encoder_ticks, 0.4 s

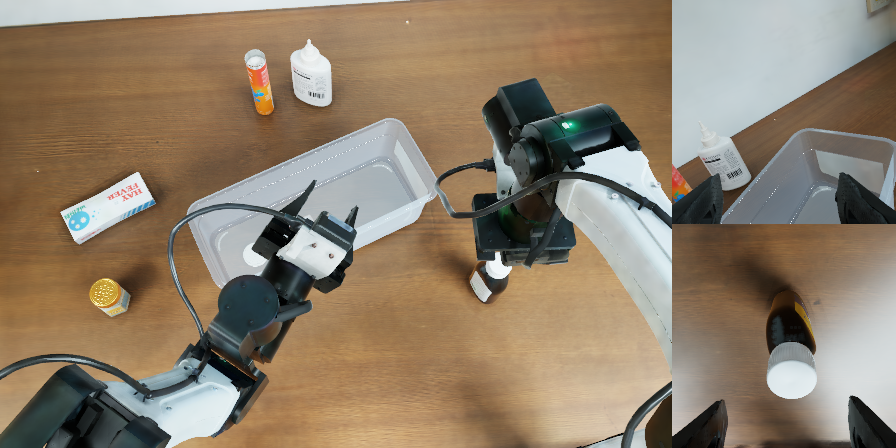R joints 13 93 75 -75 -2 15, 270 -181 146, -4 2 -100, -2 -100 -2, 56. L joints -38 89 20 67 -7 19, 331 23 185, 86 -50 -5, -49 -82 -30, 55. Camera 25 28 894, 37 -1 -93, -6 -100 -1
2197,3101,2905,1192,2028,2221,56,1611,3064,2274,2814,1970,2260,55

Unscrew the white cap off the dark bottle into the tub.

2202,3100,2905,1197,2044,2226,55,1611,3059,2271,2812,1971,2260,55
